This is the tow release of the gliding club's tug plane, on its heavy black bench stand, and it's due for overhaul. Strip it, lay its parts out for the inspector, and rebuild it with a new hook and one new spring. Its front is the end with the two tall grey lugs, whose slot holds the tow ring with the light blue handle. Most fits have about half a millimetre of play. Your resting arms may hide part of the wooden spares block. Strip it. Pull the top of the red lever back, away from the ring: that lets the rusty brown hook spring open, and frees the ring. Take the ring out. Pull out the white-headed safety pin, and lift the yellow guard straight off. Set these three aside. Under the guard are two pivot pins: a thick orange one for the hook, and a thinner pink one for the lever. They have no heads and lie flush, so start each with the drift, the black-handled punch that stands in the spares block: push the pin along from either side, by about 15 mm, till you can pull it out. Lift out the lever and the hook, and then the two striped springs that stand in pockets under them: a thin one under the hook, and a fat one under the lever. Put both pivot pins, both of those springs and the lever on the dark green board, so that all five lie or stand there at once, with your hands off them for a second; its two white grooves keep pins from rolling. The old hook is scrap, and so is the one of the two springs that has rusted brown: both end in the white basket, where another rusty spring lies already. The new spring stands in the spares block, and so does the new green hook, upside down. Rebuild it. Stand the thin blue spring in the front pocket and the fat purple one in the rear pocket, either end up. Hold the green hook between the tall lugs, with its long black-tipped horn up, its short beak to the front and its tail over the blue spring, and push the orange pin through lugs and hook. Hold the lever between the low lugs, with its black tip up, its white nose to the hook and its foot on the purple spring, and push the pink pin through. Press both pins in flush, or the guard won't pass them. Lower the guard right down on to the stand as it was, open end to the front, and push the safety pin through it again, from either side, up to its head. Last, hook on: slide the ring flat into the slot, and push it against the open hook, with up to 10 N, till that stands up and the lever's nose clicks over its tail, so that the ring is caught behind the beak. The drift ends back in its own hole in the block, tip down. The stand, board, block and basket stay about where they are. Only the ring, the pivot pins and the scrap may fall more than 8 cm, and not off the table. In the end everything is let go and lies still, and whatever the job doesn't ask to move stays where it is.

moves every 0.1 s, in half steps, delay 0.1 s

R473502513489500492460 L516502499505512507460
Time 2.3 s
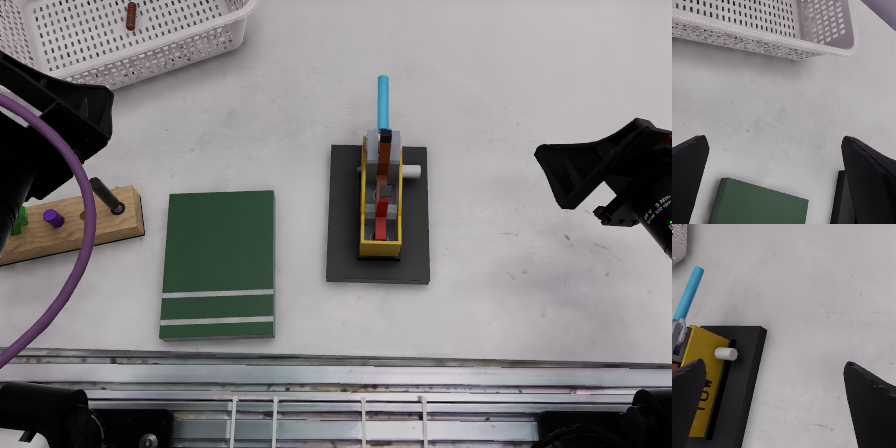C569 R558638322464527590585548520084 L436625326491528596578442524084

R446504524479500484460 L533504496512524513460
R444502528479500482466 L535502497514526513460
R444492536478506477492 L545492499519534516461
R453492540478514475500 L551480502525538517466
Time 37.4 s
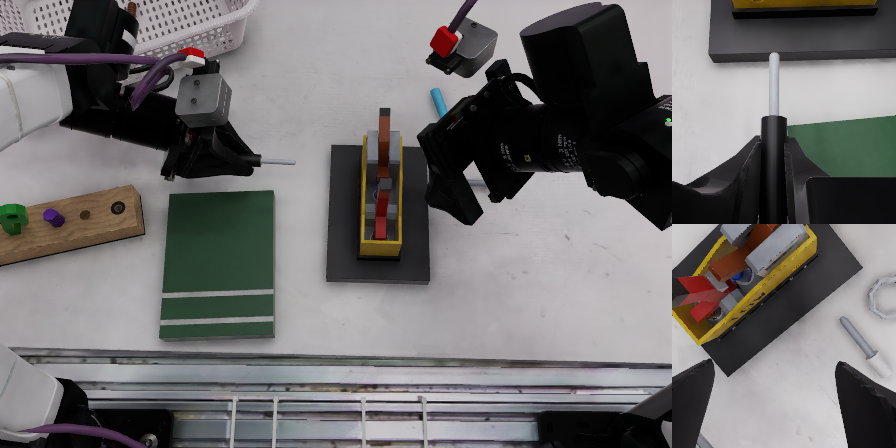C569 R525643316446576536565510575074 L475658325593537495497495400014

R474454519498576487500
R476458520498576487500
R476462516500576488500
R477462512500576488500
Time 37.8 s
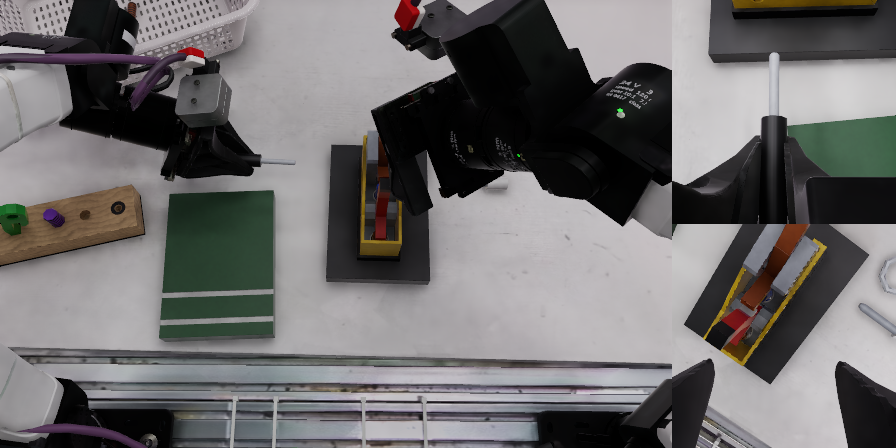C569 R518638315462582543583510555074 L475658325593537495497495400014

R477470512502576488500
R478476510503576486500
R484496511505570487500
R489506512508562489500
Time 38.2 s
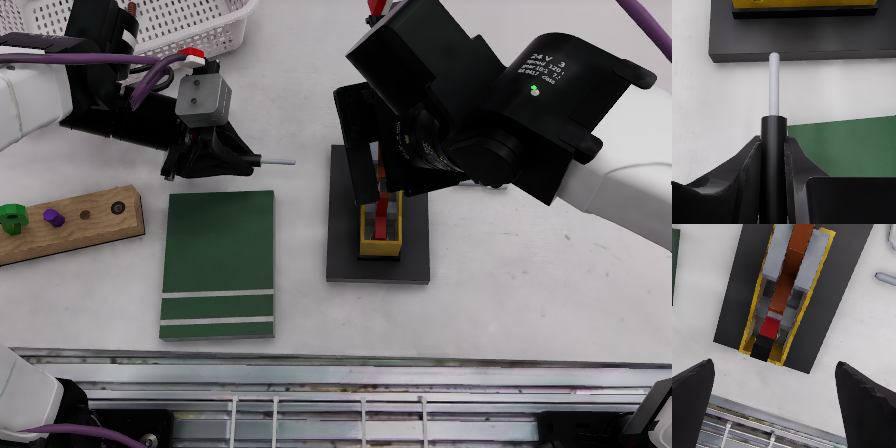C569 R511637314480587545595506530074 L475658325593537495497495400014

R499504516512550492500
R502500523515538495500
R498492528519528498500
R496492530520520500500
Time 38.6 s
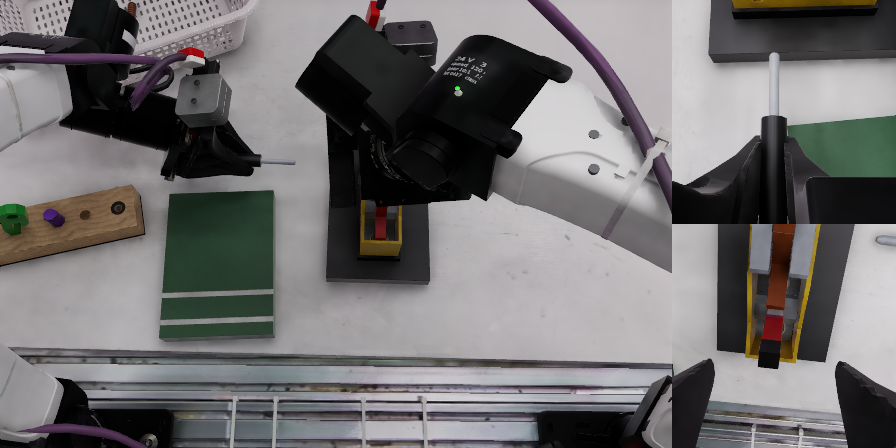C569 R510642312494590543599501512074 L475658325593537495497495400014

R494494529520516500500
R492496529520514500500
R492502529521514498500
R492506529519512498500
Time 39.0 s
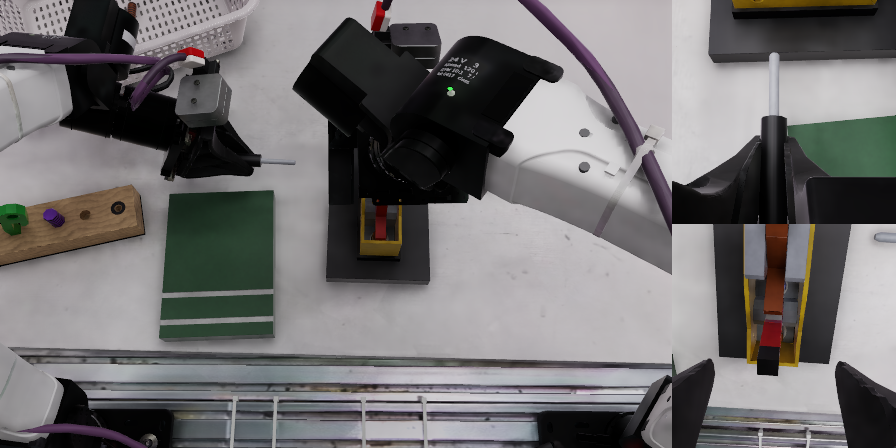C569 R510643313495590544600502508074 L475658325593537495497495400014

R493506527519512498500
R495500527518510500500
R495494525520510500500
R495490525520508500500
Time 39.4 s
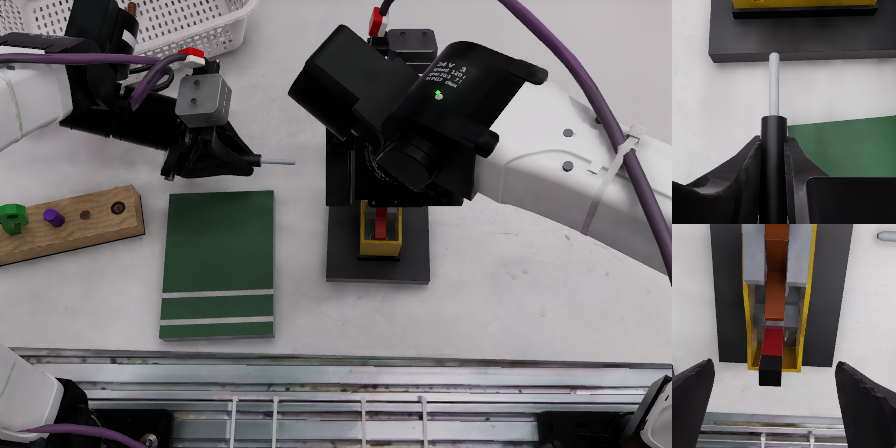C569 R510645313496590543600501506074 L475658325593537495497495400014

R495490525520508500500
R495488525520508500500
R497488524518508500500
R500490520515506497500
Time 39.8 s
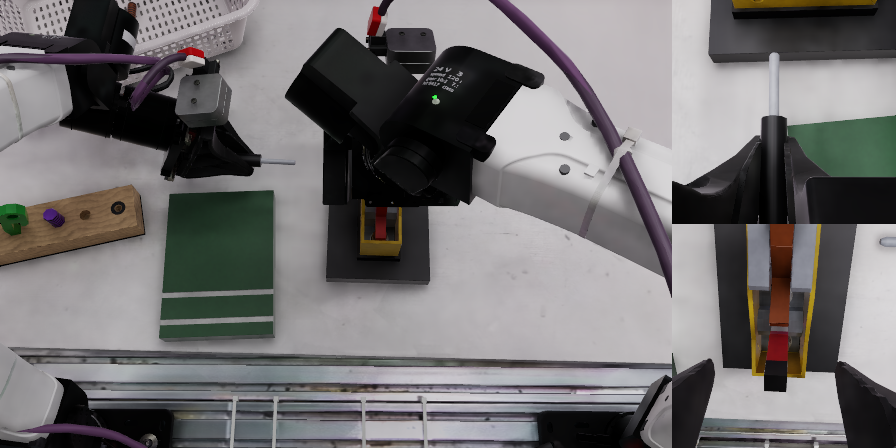C569 R509645314496589546600502505074 L475658325593537495497495400014

R505492517511506496500
R506494511507504497500
R503496505
hold
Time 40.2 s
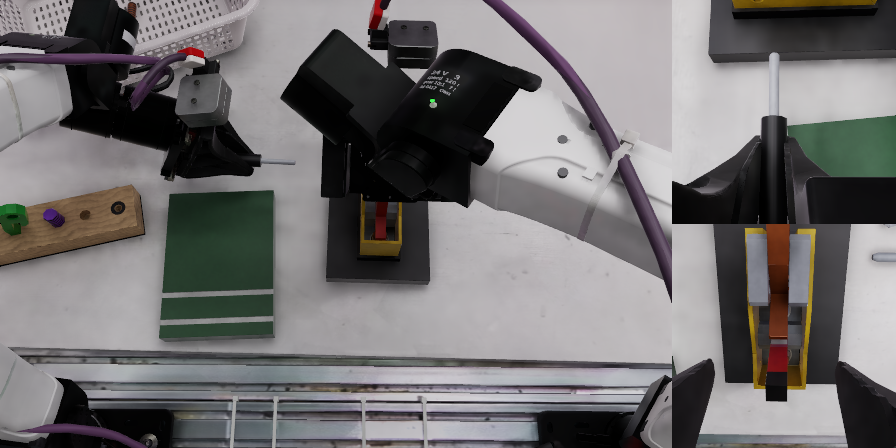C569 R509645316499586551600500502074 L475658325593537495497495400014

hold
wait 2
R501522506
R504542511502500500500
R504550513
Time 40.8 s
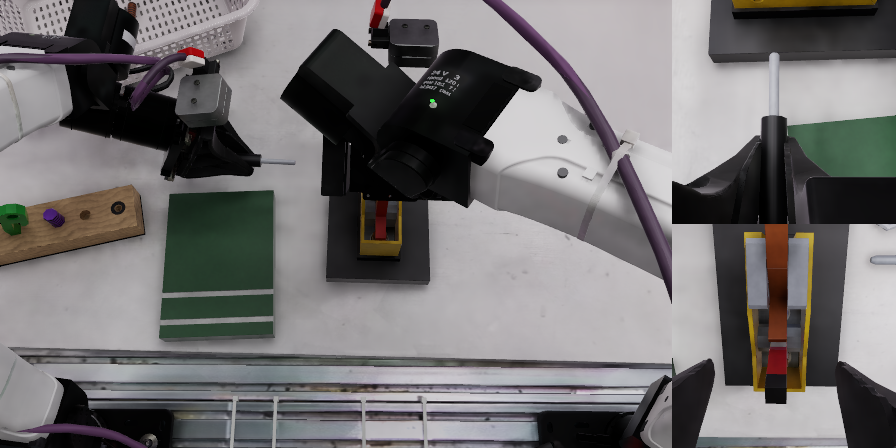C569 R509645317499586552600500502074 L475658325593537495497495400014

R504552511
R499540516
R499538516
R503532515
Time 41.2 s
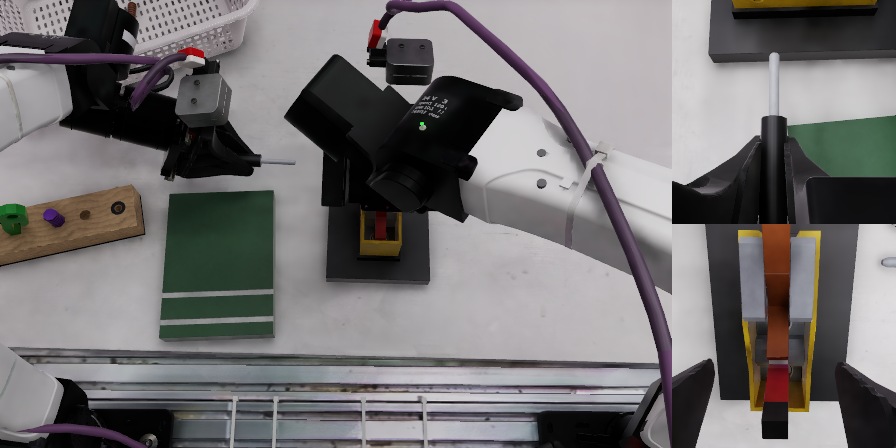C569 R509652317498585552600501502074 L475658325593537495497495400014

R506528513
R507526514
R510526512
R510530510
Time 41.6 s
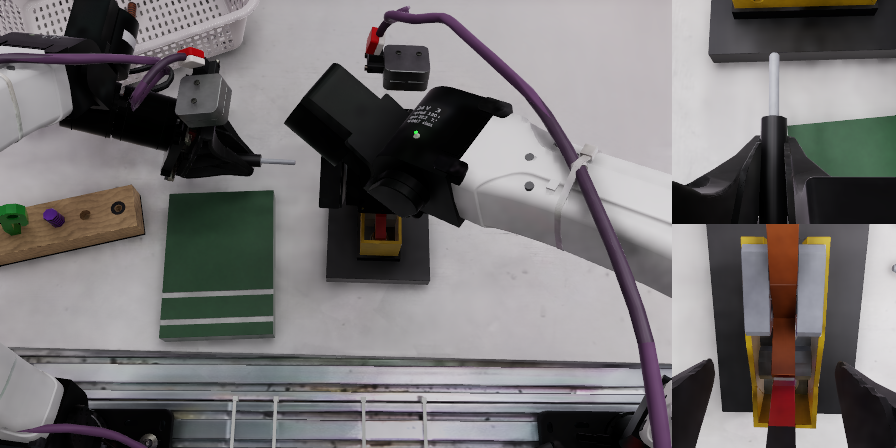C569 R508655318497585553600502502074 L475658325593537495497495400014

R510530510
R511528508
R511520508
R511514506
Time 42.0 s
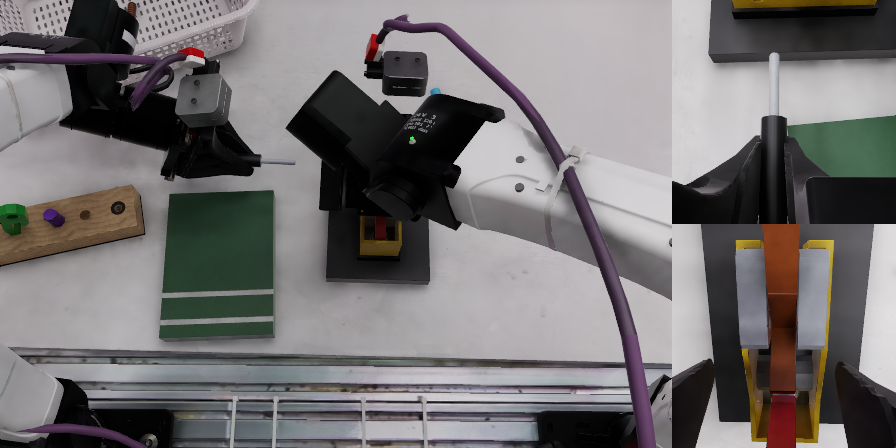C569 R508658319498585553600502501074 L475658325593537495497495400014

R511512506
R511512506
R511512504
R511510504
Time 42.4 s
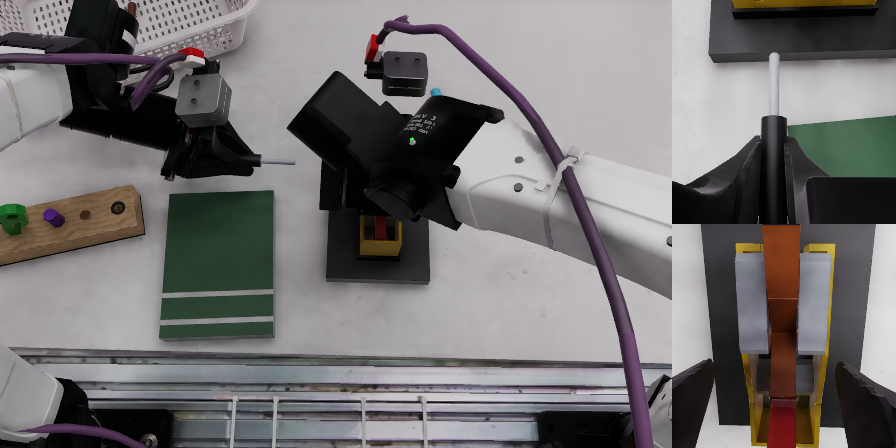C569 R508658319497585553600502502074 L475658325593537495497495400014

R508508502
R502504500
hold
hold
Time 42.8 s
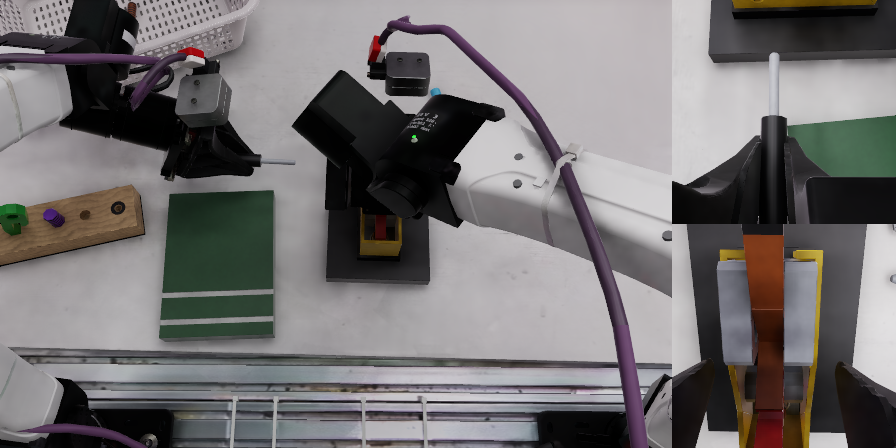C569 R510659320499585552600500502074 L475658325593537495497495400014

hold
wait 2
R498498498500500500460
R498498498500500500460
R498498500500500500468
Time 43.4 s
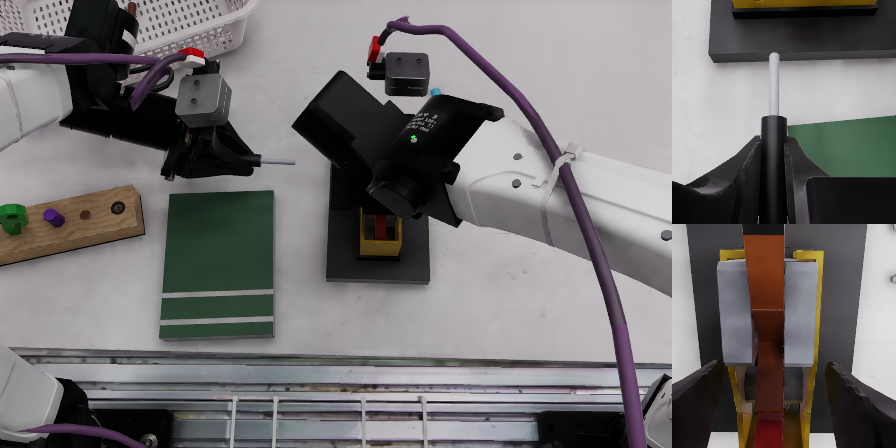C569 R510660320499585552600500502054 L475658325593537495497495400014

R498498500500500500486
R498498500500500500486
R498498500500500500486
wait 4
R500482500
R500466500
R500450500 L529504500
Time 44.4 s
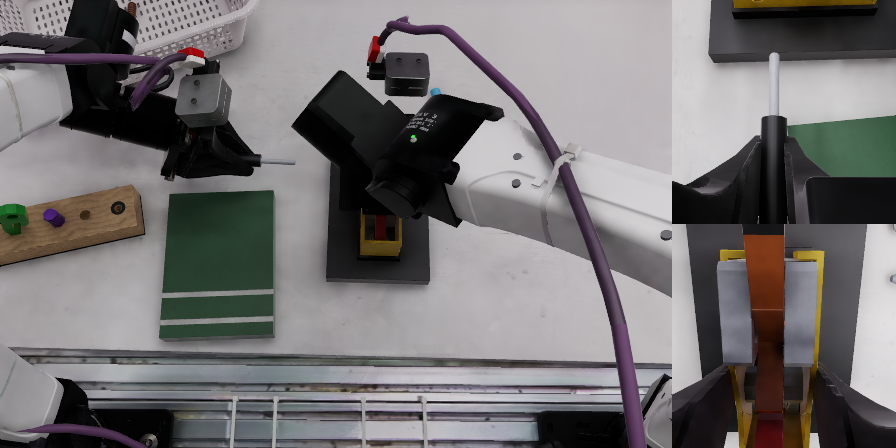C569 R510659320499585552600500502045 L475658325593537495497495400014

R500440500 L560508498
R502442498 L572512496
R502426498 L576512495
R503410496 L570504506
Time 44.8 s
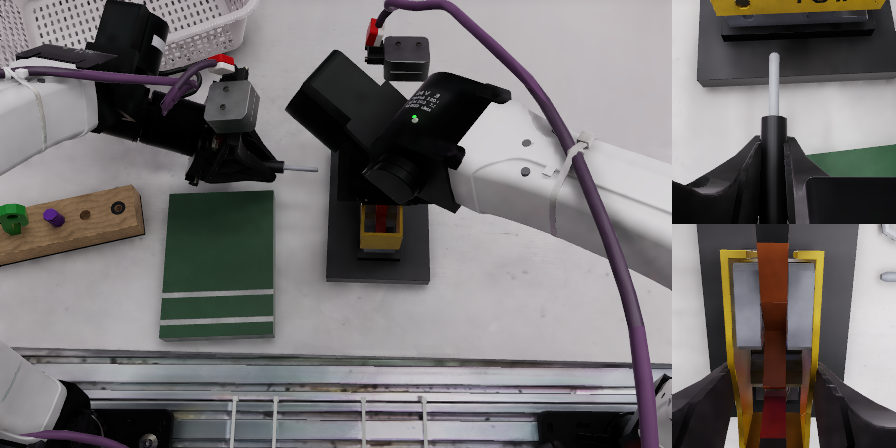C569 R509653320500586552600499502045 L483660324593536492494493400014

R503392496 L559498512504494501490
R503386496 L551496512504494501490
R505406495 L532496513504494501490
R509412504 L516500509504494503490
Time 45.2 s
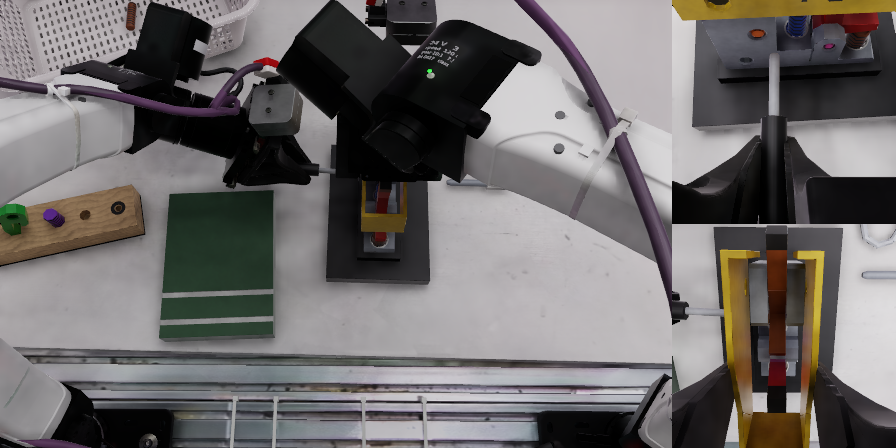C569 R509639321500585553600499502045 L492660324593536492494494400014

R516418511 L507502507502494502490
R517440507 L501504504
R529456528496496497490 L502504502
R539472540493494495490 L502504500
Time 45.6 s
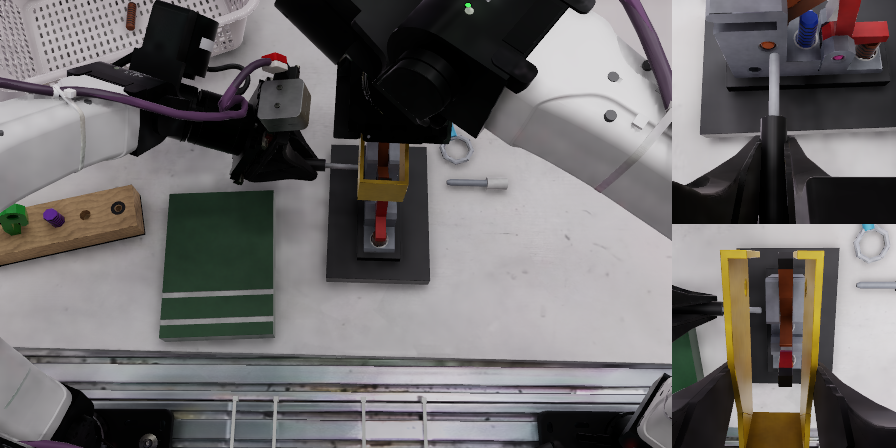C569 R509627324498583555600502501045 L493660325593536494496494400015

R534476544493492496490 L500504500
R535478558496490499490 L500504498
R537486558496488499490
R538490565498486500490
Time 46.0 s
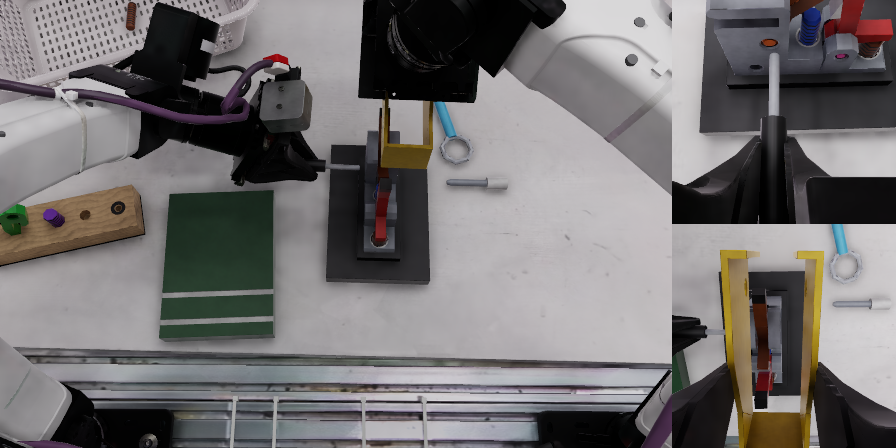C569 R515624332500585553600499501045 L493661325593537495497494400015

R543496572500486502490 L500496500
R543504572502484502490 L500496500
R539504573503482507490 L500496500
R539514571505482507490 L500496500
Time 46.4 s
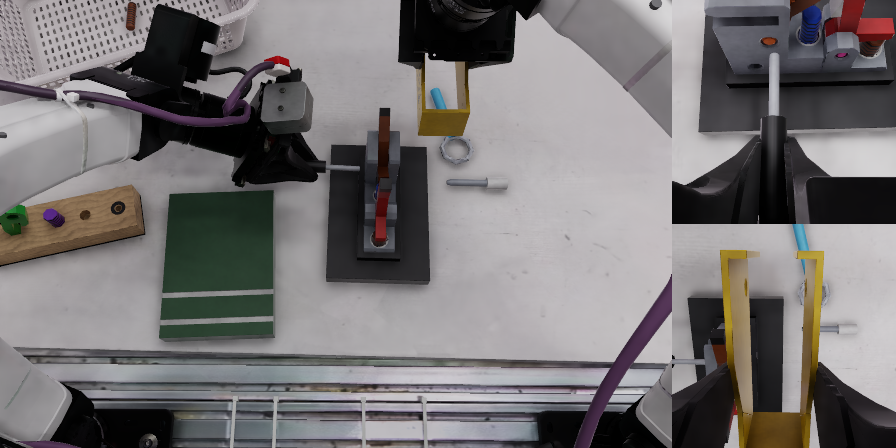C569 R524626342501586551600497503045 L493661325593537495497494400015

R540526567505482507490
R541536561503484505490
R542544553503484505490
R543546551505484507490
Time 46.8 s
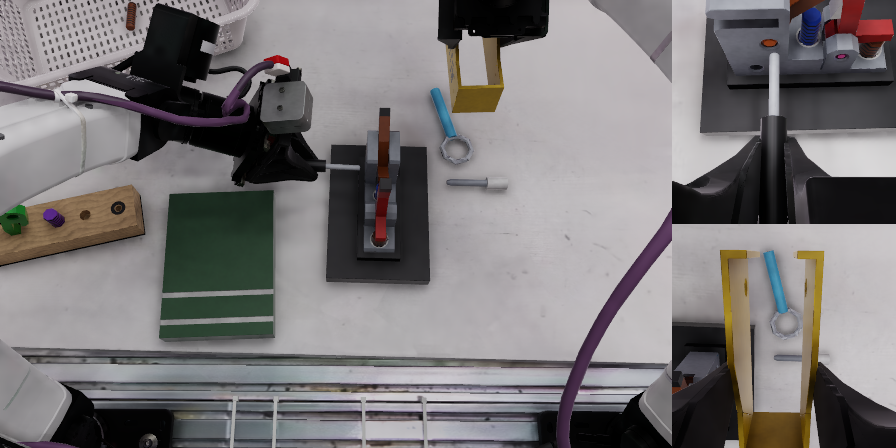C569 R533630351499587550600497507045 L493660325593537495497494400014

R544552547507484507490
R544550545509484508490
R542544545511484508490
R542538545515484509490
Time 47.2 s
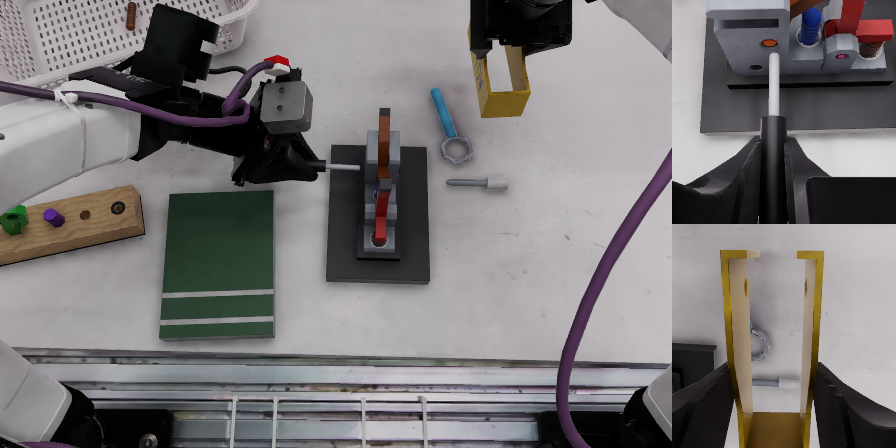C569 R543642356499589546599497510045 L493660325593537495497494400014

R542538543515486509490
R543542539515486509490
R543540539515486509490
R536540536515486509490
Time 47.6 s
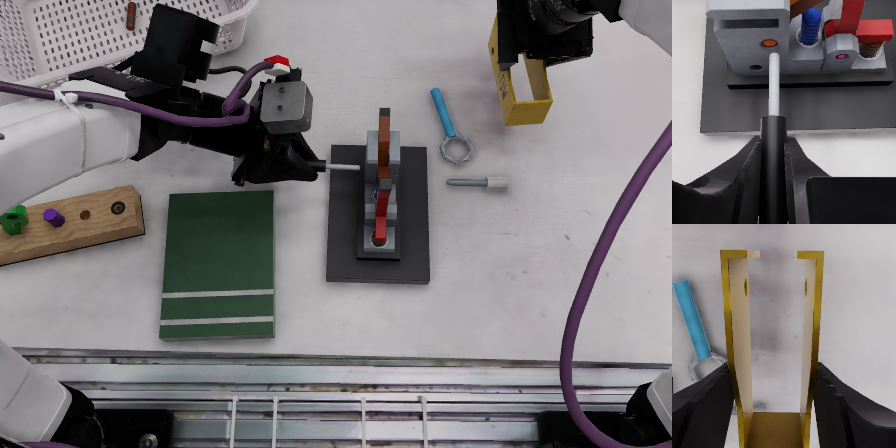C569 R553652359497589546599497512045 L493660325593537495497494400014

R528536534515486507490
R518534530513488507490
R511530527511488506490
R504518523511490506490
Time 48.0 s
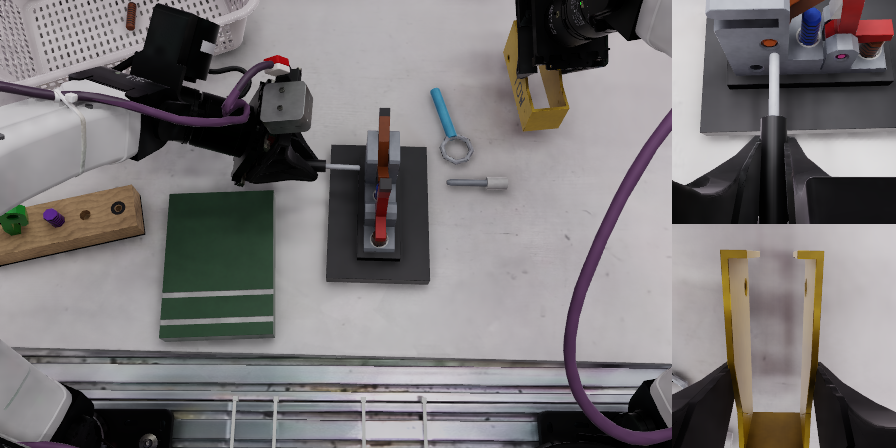C569 R560659362495588548599497514045 L493660325593537495497494400014

R500516518509492506490
R497514516509492506490
R497516516509494506490
R498520512507494507490
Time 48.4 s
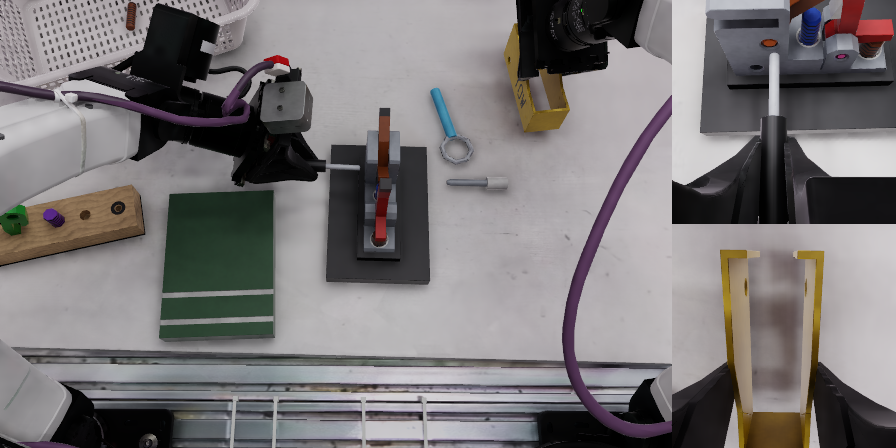C569 R561662363494587549599497516045 L493660325593537495497494400014

R500518512507496505490
R500516512507496505490
R500514512507496505490
R498510512507494505490
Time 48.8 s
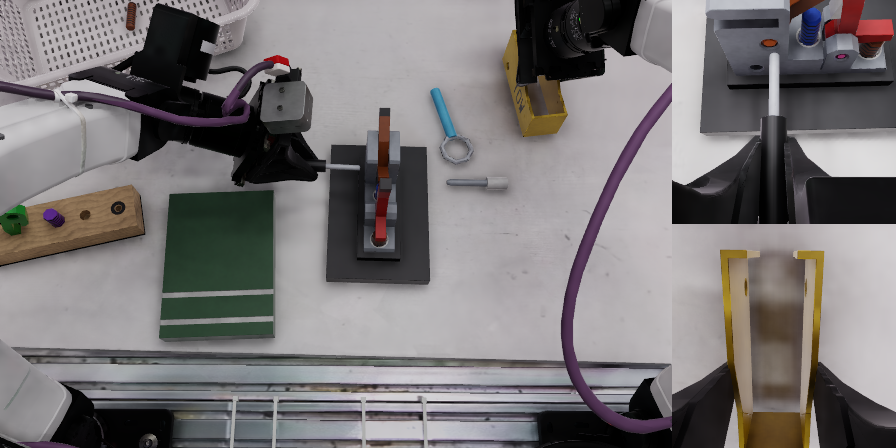C569 R561665363494587549599498516045 L493660325593537495497494400014

R498506510507494505490
R496502509507496505490
R496498507505496505490
R495498507505496505490
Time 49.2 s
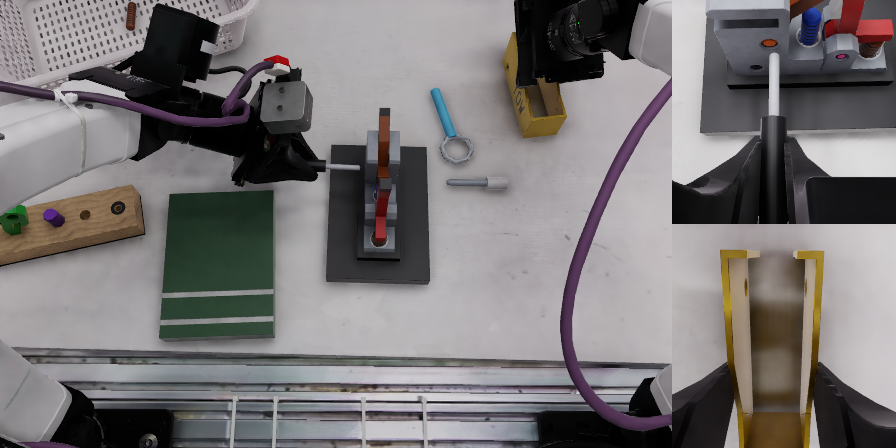C569 R562667364494587549599497517045 L493660325593537495497494400014

R495498507505496505490
R497498505505496505490
R497498504503498505490
R497496504
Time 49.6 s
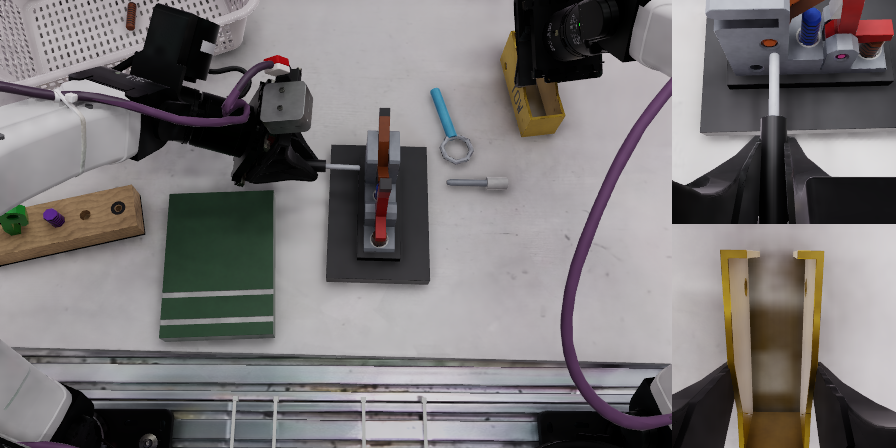C569 R561667364492586551598499518045 L493660325593537495497494400014

R498494502
R498494500
R500494500
R500496500
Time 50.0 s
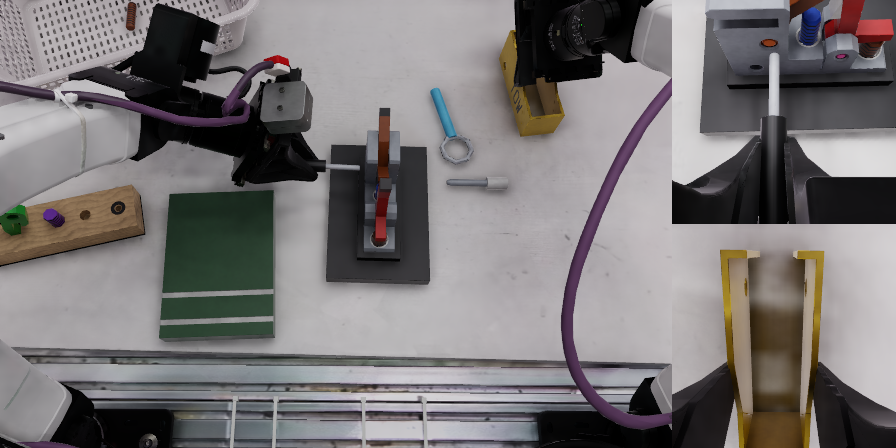C569 R561667364491586551598500518045 L493660325593537495497494400014

R500494500
R500496500
R500496500
R500496500
R500496500502500500528 L504498503502498500490
R500496500502500500528 L505498505502496498490
R500496500500500500524 L505498505
L505500505
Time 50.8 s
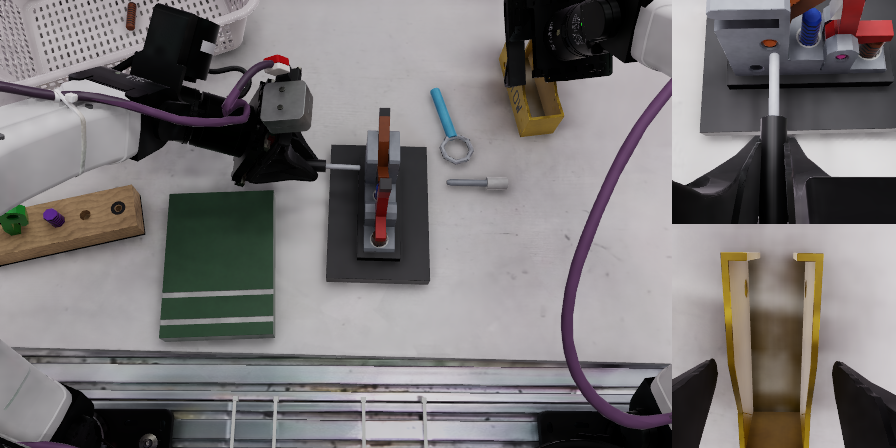C569 R561667365491585551598500518071 L494660325593537496498494400014

L506500501
L504502499
R501468496 L504502499
R502440492
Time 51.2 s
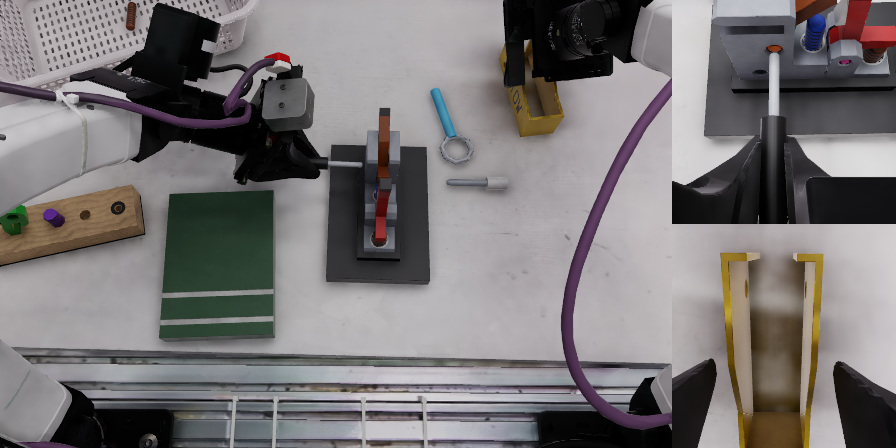C569 R561667365491585551598500518072 L494660325593536496498494400014

R496420487500496500500
R490406490504492501500 L502500502
R480422480505482503460 L502500502
R470448467503472505460 L502500502
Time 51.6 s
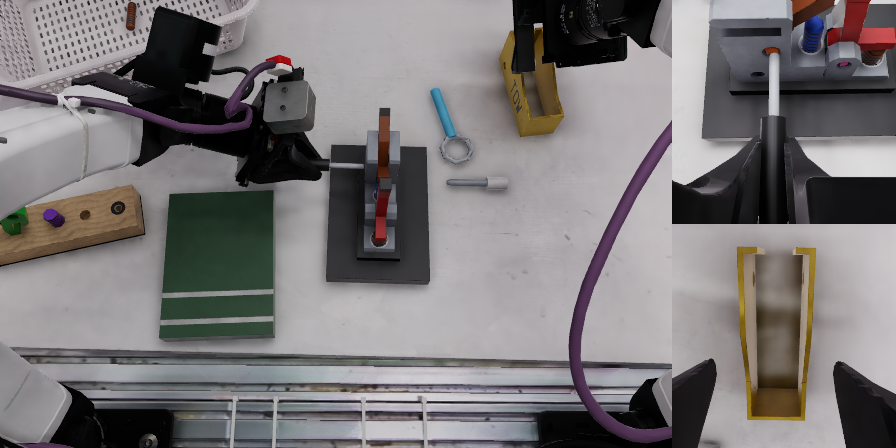C569 R561657364490584553598500519066 L495660325593536497498495400014

R460476455503460507471
R453496448502452509500 L502502502
R447510440502444509500 L502500500
R439508449506440511500
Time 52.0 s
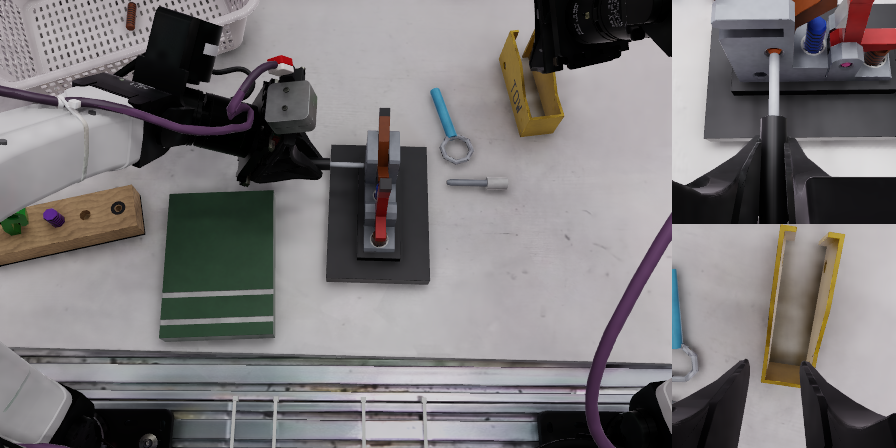C569 R558651357479582553594502534032 L495660325593537497499495400014

R433502458512438513500
R431498460514438513500 L502500500
R429496457515438515500
R429496455515438515500 L504500501
